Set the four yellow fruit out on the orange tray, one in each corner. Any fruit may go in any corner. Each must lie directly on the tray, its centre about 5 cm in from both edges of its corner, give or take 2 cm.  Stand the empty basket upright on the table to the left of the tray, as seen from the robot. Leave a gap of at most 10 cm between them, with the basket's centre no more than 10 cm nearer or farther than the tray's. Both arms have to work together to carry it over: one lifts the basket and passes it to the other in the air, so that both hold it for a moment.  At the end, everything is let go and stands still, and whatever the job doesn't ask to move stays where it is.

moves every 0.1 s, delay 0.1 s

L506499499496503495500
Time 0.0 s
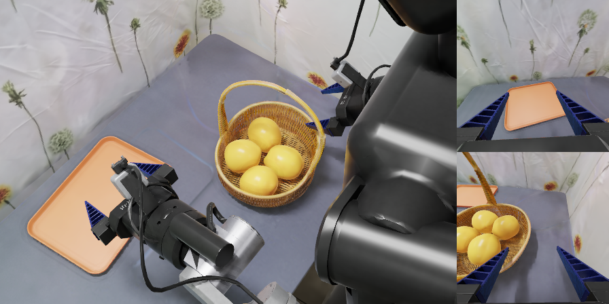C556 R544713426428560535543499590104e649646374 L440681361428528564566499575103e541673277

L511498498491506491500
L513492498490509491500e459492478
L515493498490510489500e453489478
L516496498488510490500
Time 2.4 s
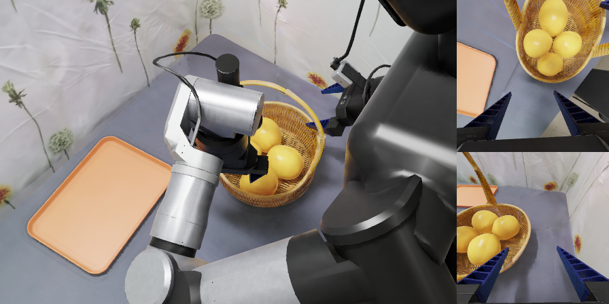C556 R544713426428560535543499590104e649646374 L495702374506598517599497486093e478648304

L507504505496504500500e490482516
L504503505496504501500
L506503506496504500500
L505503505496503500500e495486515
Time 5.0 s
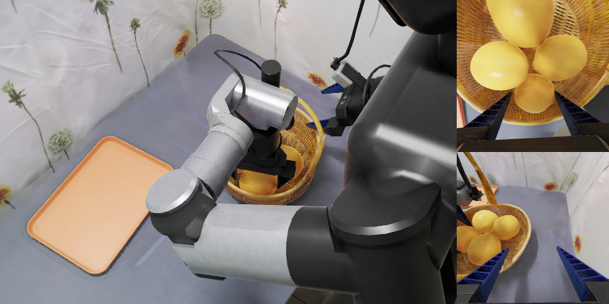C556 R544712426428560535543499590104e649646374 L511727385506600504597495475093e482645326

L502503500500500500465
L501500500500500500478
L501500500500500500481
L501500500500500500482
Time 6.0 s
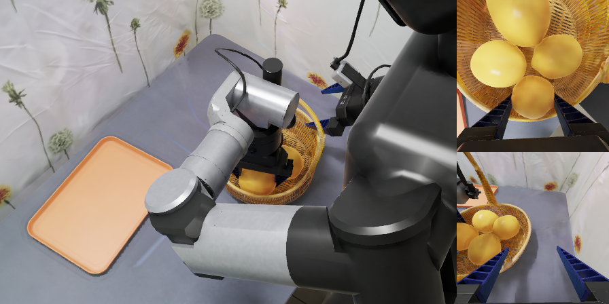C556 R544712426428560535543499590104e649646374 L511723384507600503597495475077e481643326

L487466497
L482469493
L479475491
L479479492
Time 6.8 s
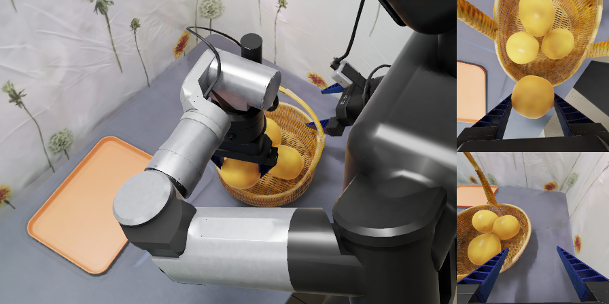C556 R544712426428560535543499590104e649646374 L502706379507600504597495475077e473634320

hold
hold
L488501493500493500490
L477502487499487500490
L471503484499484500490
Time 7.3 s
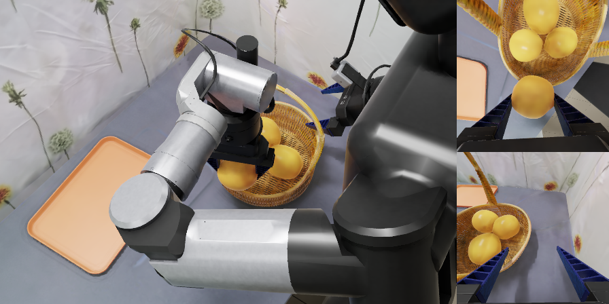C556 R544712426428560535543499590104e649646374 L498706378506600504598495481077e472633317

L471503483499483500490
L469503483499482501490
L468502485499483501490
L468501486499483500490e495491482
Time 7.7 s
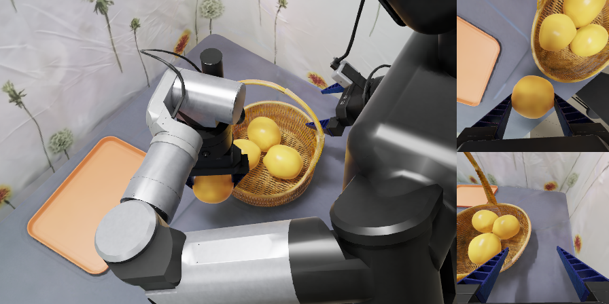C556 R544712426428560535543499590104e649646374 L486707371504600504600496506077e470632308

L467500486499482500490e495491483
L466500486499483501490
L467501487500483501490
L467502487500482501490
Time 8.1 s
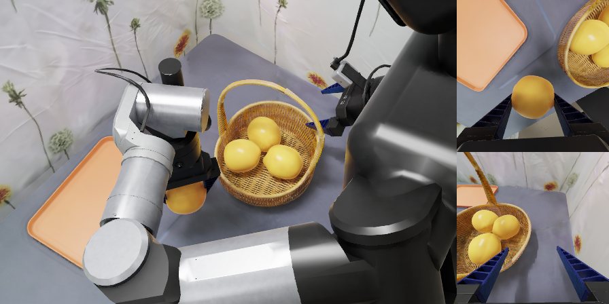C556 R544712426428560535543499590104e649646374 L472707365502600504595497531077e468629301

L467502487500482501490
L467502487500483500490
L466503487501483500490
L466504487501482501490
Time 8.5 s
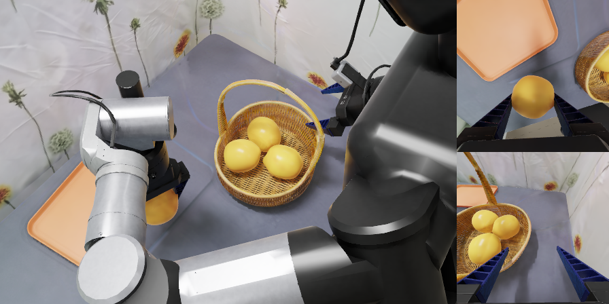C556 R544712426428560535543499590104e649646374 L458707360500600505585497553077e468628297

L467505486500481501490
L467507488501481500490
L466509488501481500490
L467512487501481500490
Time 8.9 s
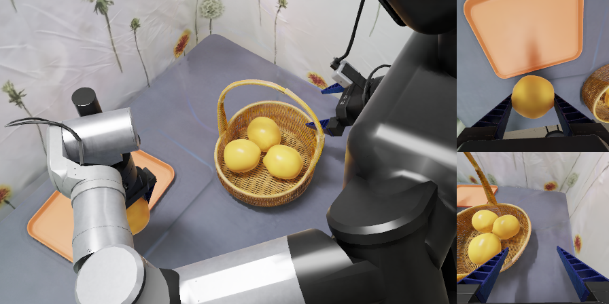C556 R544712426428560535543499590104e649646374 L444710355498600506567497574077e468628294

L469514489501481500490
L472518490501480500490
L473519491501481500490
L485513493500489499490
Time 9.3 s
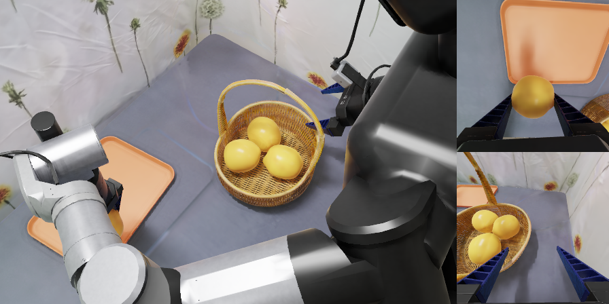C556 R544712426428560535543499590104e649646374 L432716351496600507544496590077e469630296

L489513495500491499490
L488515497501490499490
L488514496501490500490
L492512498500494500490
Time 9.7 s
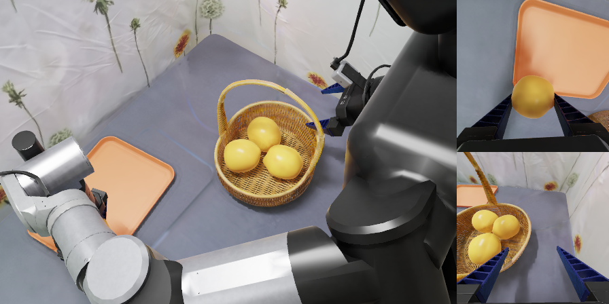C556 R544712426428560535543499590104e649646374 L426721348496600507530495595077e470633300

L496512499500497499490e504509509
L497510500
L500507499
L500506499500499500490
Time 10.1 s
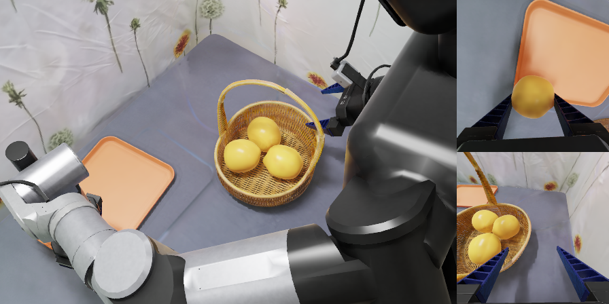C556 R544712426428560535543499590104e649646374 L424725348496600507526495596077e471635303

L500507500
L500509500
L500509500
L500507499
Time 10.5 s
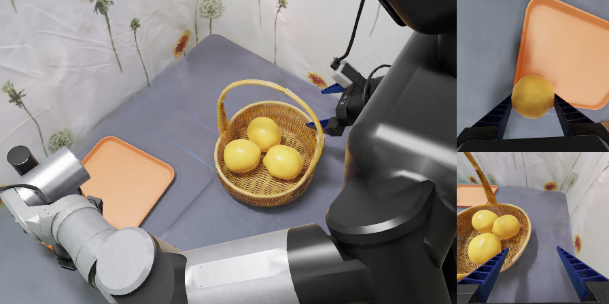C556 R544712426428560535543499590104e649646374 L424728348496600507526494597077e471636304

L500503500
hold
hold
hold
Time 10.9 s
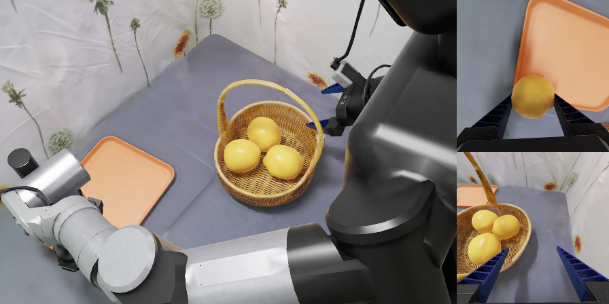C556 R544712426428560535543499590104e649646374 L424729348496600507525494597077e472637305

L500501500500499500520
L500500500500499500520
L500500500500500500514
hold
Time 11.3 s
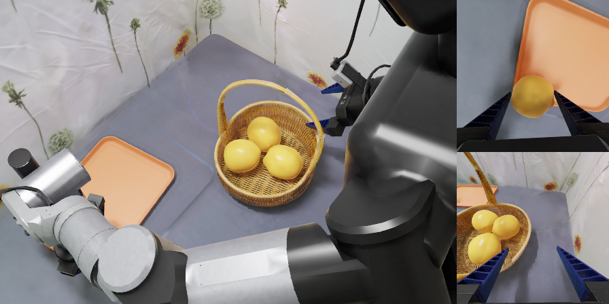C556 R544712426428560535543499590104e649646374 L424729348496600507525495597094e471637305

hold
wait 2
L500487499
L500474498
L500461498501499501500
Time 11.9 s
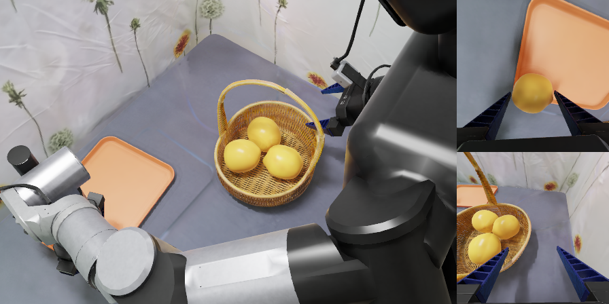C556 R544712426428560535543499590104e649646374 L424726347496600506525495597095e471635303

L502454500501498500500
L513464505502496500500
L522477512503494500500
L530489514502496499500
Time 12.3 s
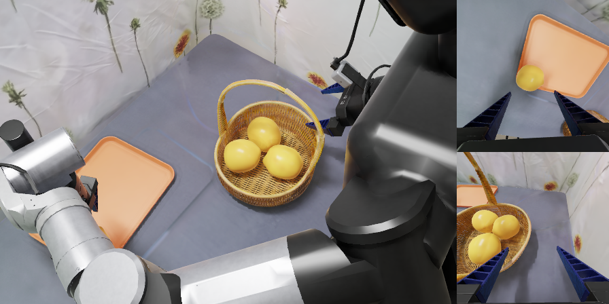C556 R544712426428560535543499590104e649646374 L427711348495600508518493598095e469629295

L530492515502497499500
L530494516501497499500
L530495515501497499500
L531497516501498500500e504510499
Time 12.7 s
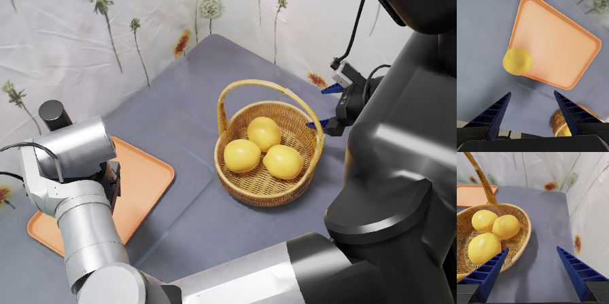C556 R544712426428560535543499590104e649646374 L440707355496599510511490599095e469630291

L531498516501498500500e504512501
L533498518502498499500
L531498517501498499500
L532499516501498499500
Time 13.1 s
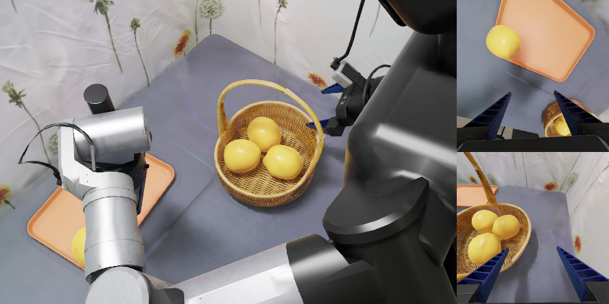C556 R544712426428560535543499590104e649646374 L452706362496599511506489599095e470633292

L531499517501498500500
L531500516501499500500
L532500516501499500500
L531499516502498500500
